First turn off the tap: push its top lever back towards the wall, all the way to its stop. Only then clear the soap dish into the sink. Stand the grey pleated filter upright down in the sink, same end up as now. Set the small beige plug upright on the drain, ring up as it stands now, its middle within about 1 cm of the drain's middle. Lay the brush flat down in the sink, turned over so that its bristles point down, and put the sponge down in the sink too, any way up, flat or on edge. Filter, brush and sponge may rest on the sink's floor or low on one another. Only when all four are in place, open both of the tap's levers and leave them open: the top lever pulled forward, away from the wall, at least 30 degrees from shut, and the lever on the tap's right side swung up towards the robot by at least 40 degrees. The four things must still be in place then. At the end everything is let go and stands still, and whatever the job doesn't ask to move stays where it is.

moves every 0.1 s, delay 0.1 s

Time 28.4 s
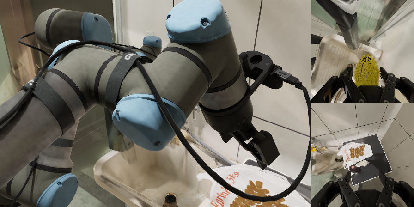C530 R543600375541587527555500417087 L492695569493600503534499594082

L500501500500501500464
L500500500500500500465
L500500500500500500480
L500500500499500500486
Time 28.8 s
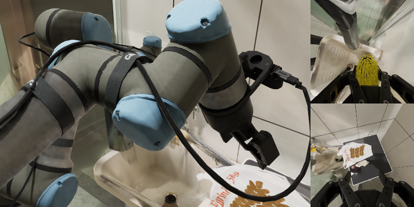C530 R543600375541587527555500417087 L492695569493600503535499594060

L500500500500500500486
L501484490498502496486
L501469480497504493490
L502458465494508487490
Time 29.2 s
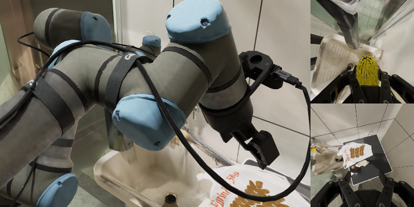C530 R543600375541587527555500417087 L492692567495600502536500593060

L502459457494509485490
L502460451493510482490
L502459451493509483490
L502460452492510483490
